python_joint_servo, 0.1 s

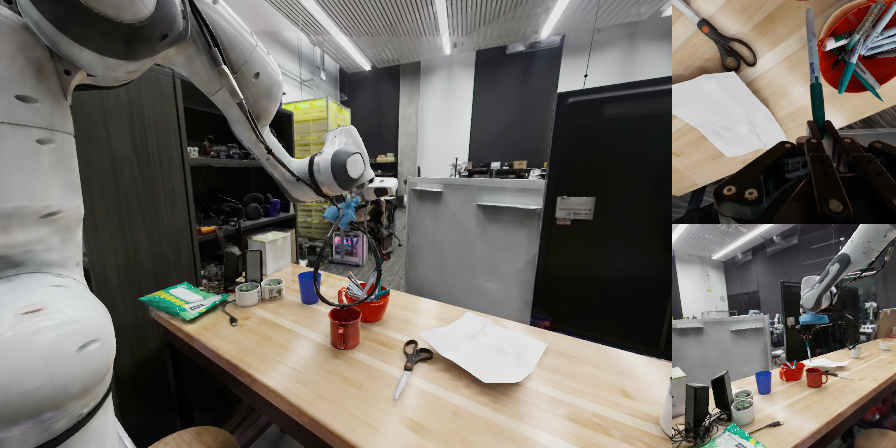R joints -4 1 -7 -124 -16 146 39, 612 -137 225, 31 -22 -92, 61 80 1, 11. Camera -35 -407 447, 82 54 -19, 55 -84 -1
arm.servo_j([-0.062, 0.019, -0.123, -2.166, -0.286, 2.550, 0.673])
arm.gripper.move(0.011)

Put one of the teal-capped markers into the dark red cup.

arm.servo_j([-0.061, -0.023, -0.123, -2.216, -0.316, 2.569, 0.692])
arm.gripper.move(0.000)
